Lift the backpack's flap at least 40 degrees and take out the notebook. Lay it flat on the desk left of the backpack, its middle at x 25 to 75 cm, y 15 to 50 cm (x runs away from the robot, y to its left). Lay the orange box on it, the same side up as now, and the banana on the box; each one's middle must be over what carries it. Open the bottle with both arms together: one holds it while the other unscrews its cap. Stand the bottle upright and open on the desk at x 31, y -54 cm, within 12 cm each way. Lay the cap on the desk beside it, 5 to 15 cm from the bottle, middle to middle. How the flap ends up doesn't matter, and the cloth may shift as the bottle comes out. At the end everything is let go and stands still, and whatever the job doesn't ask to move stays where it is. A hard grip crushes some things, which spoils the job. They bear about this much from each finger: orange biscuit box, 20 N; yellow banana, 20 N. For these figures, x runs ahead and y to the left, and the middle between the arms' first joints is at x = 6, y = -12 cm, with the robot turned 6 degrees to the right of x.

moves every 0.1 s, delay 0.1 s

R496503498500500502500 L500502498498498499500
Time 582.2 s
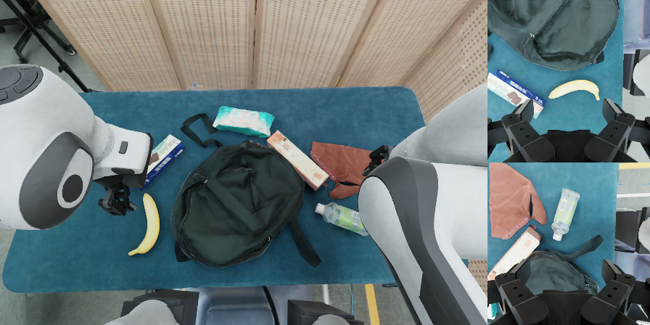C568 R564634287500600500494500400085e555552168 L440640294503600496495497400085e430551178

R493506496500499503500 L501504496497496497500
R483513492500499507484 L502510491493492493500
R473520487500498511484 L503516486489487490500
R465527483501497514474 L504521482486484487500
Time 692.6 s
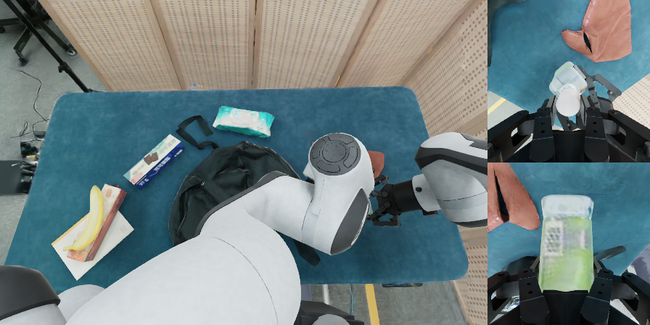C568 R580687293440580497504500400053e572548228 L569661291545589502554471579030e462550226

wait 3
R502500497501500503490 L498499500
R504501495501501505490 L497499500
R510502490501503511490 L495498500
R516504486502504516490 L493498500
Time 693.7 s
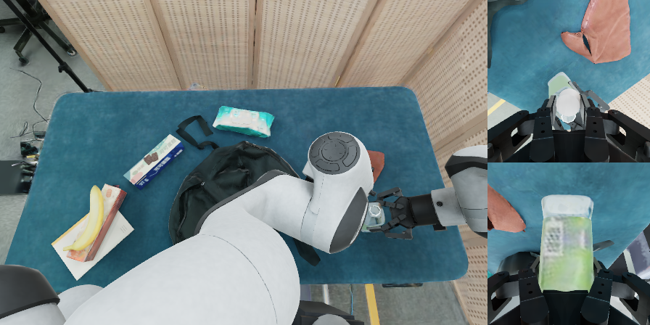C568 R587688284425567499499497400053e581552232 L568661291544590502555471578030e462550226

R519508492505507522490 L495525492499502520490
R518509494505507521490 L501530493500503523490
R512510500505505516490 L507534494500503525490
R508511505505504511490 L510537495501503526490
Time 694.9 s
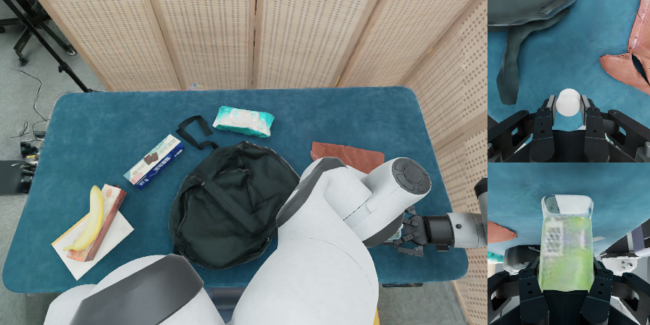C568 R595695277411545505493496400053e599565240 L567691286498600499569502573030e486565229

R497500510504502502490 L511537500500498498490
R496500510504503501490 L510529500500498497490
R497500508504502501490 L510523500500498497490
R497500505 L510517500500498497490
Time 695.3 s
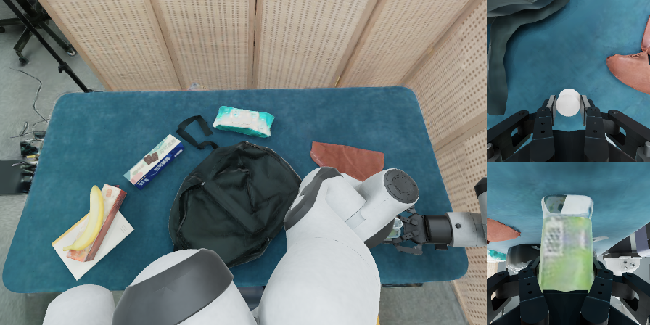C568 R595695279410544507491498400053e599565241 L567702286497600500568502573030e491571230

R498500502 L509514500500499497490
L509512500500499497490
L508508500499499497490
L508508500499499497490
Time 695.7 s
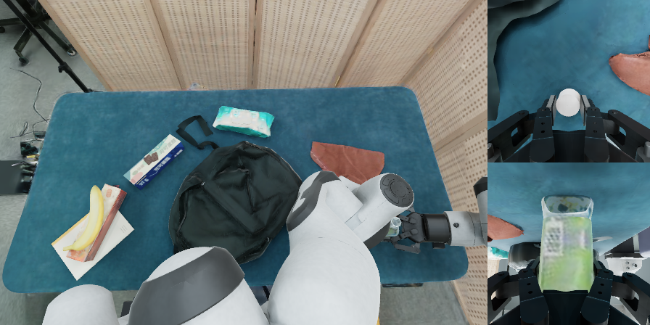C568 R594695280410543508491500400053e599565241 L568706286497600500568502573030e493573230

L508507501499499497490
L507508501500499497490
L507508500500499497490
L507508499500499497490
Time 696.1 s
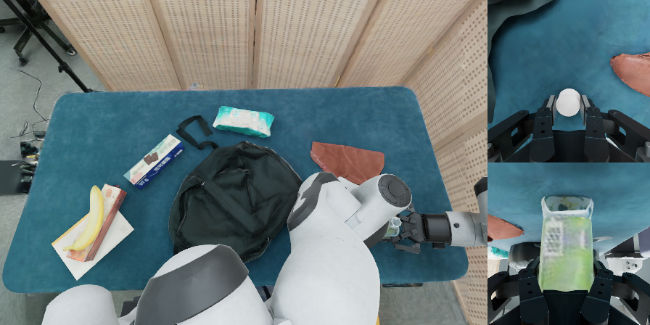C568 R594695280410543509491500400053e599565241 L568708286496600500568502573030e494575231

L507505499499499497490
L507502500499499497490
L507500500499499497490
L507500500499499497490
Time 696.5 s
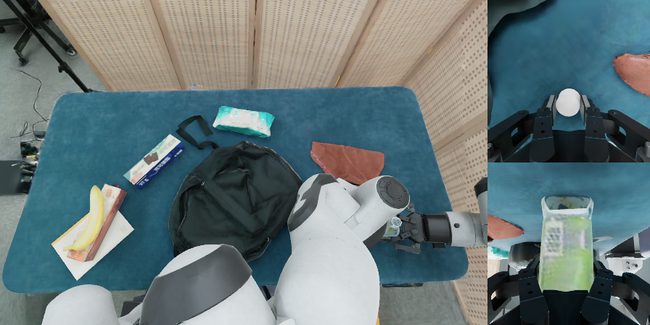C568 R595695280410543509491500400053e599565241 L568710286496600500568502573030e495575231

L507500500499499497490
L507500500500500497490
L507500500500500497490
L507500500500500497490
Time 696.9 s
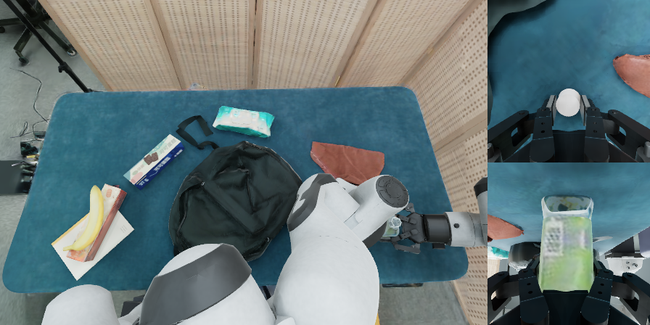C568 R594695280410543509491500400053e599565241 L568710286497600500567503574030e495575231

R500500500500500500514 L507500500500500497514
R500500500500500500505 L507501500500500497505
R500500500500500500514 L507500500500500497512
R500499500500500500508 L506500500500500497505
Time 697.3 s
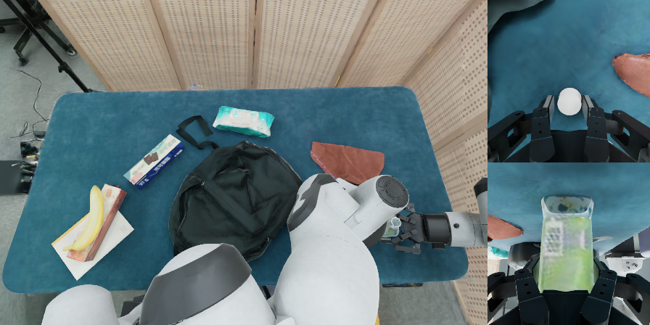C568 R594695280410543509491500400060e599565241 L569710286498600500567502574037e495575231

R500499500500500500516 L503499500500500498511
R500499500500500500510 L501497500500501499506
R503499500500500500514 L500489500500501500506
R506498499500500500507 L499481500
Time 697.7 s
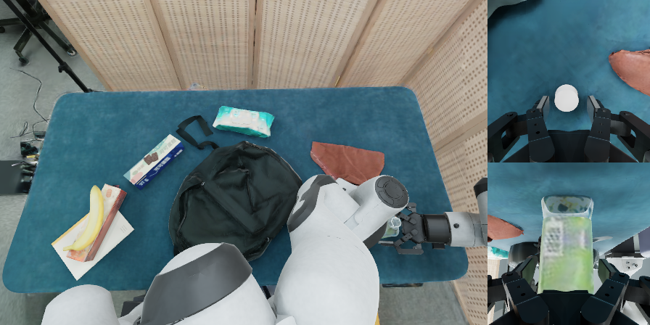C568 R594695280410543509491500400078e599565241 L570710286499600500567500574048e495575232

R515496498500500500506 L497468500
R523494497 L493456499
R529491497 L487446499
R531489495499498500500 L482441499
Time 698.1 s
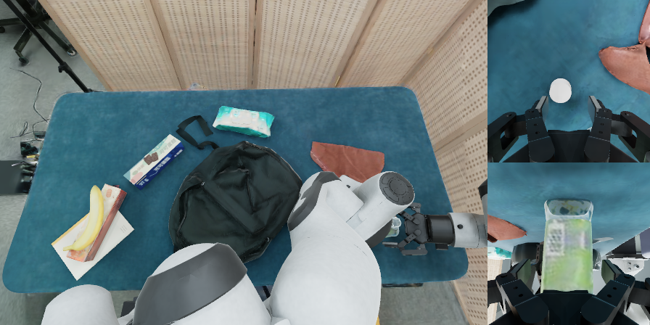C568 R597694280411544511489501401085e600565240 L572704287502600500567499574050e493573231

R529488493498497500500 L478442498499501503500
R530479492497497497500 L472436498500500504500
R531470492496497494500 L468430497500500504500
R531458492495498491500 L465426496500500504500
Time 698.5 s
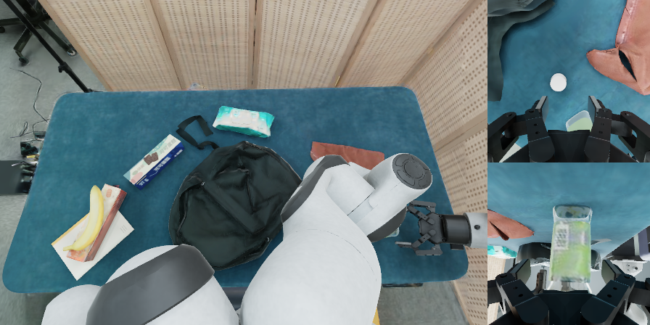C568 R606691280412546512489503401085e601564237 L572688290503600500568499574050e486566230

R530449492494498489500 L464424495500499504500
R523453492494499490500 L467438493500498504500
R516461492495499492500 L470453492500498504500
R508476491495499496500 L474475491500498504500
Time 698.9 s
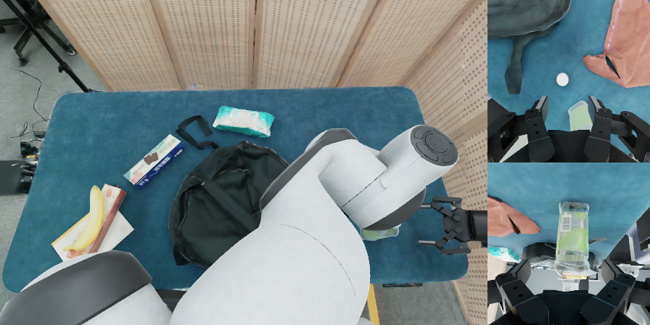C568 R614681280417555511489504401085e596559233 L568669291503600499569499573050e477558229

R501489490495498499500 L477490491501498504500
R497497490494498501500 L479499492501498505500
R497501491494498501500 L481501493501498505500
R498500492495499501500 L483499494501498504500
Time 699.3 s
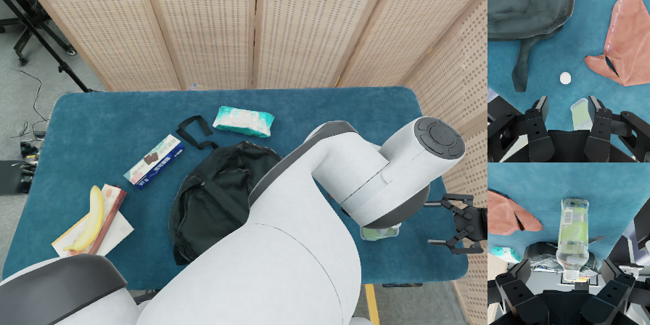C568 R616675280420558511489505401085e592556229 L566663291503600499569499573050e473555228

R499500493495499501500 L484498494501498504500
R499499494496499501500 L486497494501498503500
R500499497497499501500 L489496495
L493496497
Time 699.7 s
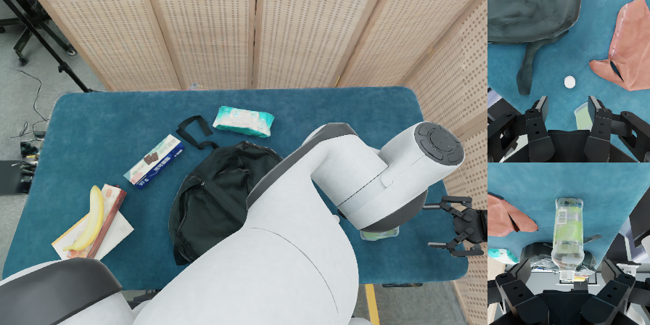C568 R616675278419558509490501401085e592556229 L563663289500600500568500574050e472555227

L496498499
R502500501
R502500501
R502500501 L502502501
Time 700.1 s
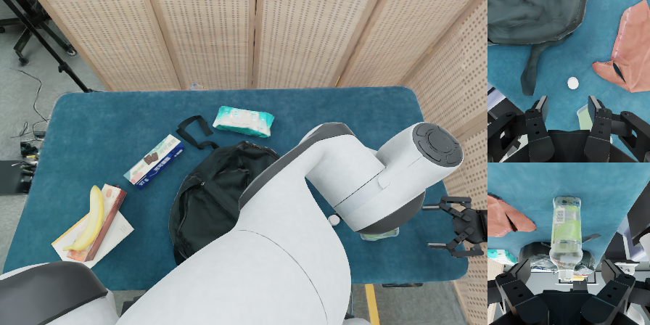C568 R615675277419558508490500400085e592556230 L561662289500600500567501574050e470554227

L503501501
L503501501
L503501501
L503501501
L503501502
L503501502
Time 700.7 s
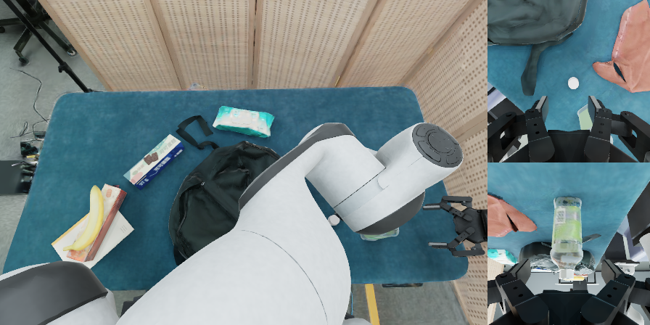C568 R616675278419558508490500400085e592556230 L561662289499600500567501574050e470554227

L503501502
L503501502
L503501502
L503501502
L502501502
L502501501
hold
